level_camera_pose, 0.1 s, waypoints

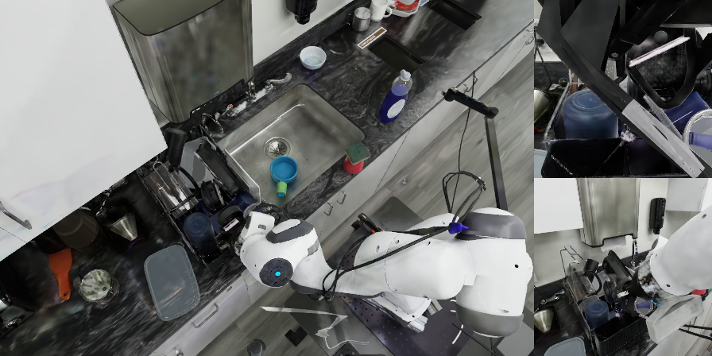R -101 1075 408, -36 73 59, 84 -2 54, 64. Camera 1354, 0 89 46, 100 0 0
R475769352464573559584498554064

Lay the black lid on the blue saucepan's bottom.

R476768352466572560584495554023
